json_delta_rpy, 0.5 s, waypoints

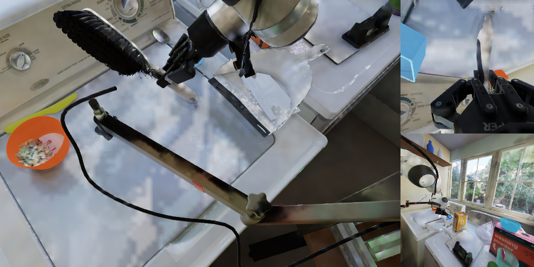R 538 -440 82, 73 0 -68, 23 94 24, 23. Camera 566 -62 533, -13 -44 -89, -96 28 0

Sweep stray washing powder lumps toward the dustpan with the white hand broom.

{"arm": {"position": {"x": -8.1, "y": 2.2, "z": 22.4}, "rotation": {"roll": -0.3, "pitch": 0.0, "yaw": -1.1}, "grip": 0.00}}
